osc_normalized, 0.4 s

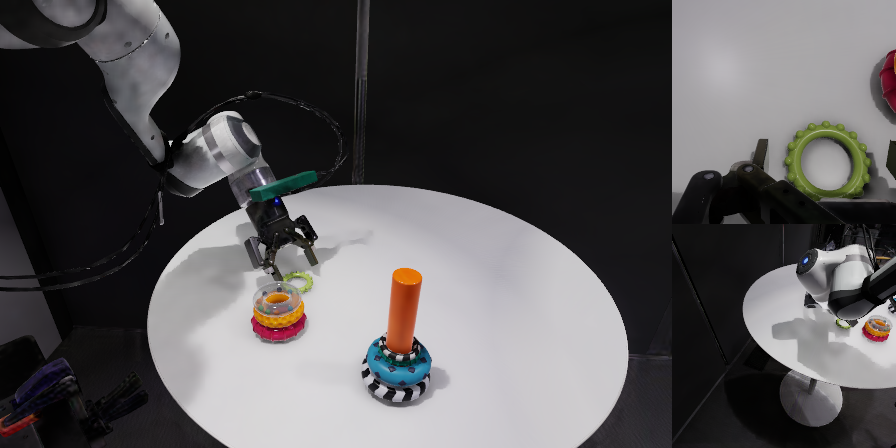R 621 81 28, 1 -65 -76, -100 -2 0, 86. Camera 178 -487 542, 61 63 -49, 72 -69 0

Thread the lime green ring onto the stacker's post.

[0.002, -0.002, -0.003, 0.000, 0.000, 0.000, -0.95]
